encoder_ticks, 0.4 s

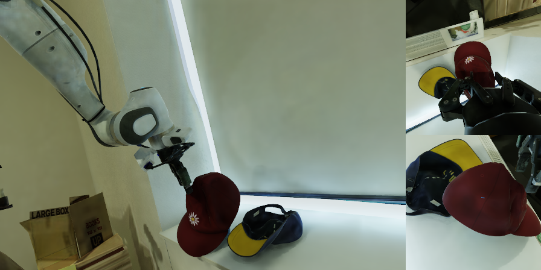R joints 5 6 3 -135 15 162 28, 593 91 202, 35 15 -93, 50 81 32, 64. Camera 45 -457 344, 79 61 2, 59 -76 -25
2106,2113,2085,513,2216,3890,2364,64

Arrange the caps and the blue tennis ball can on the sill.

2100,2182,2090,557,2224,3914,2334,64
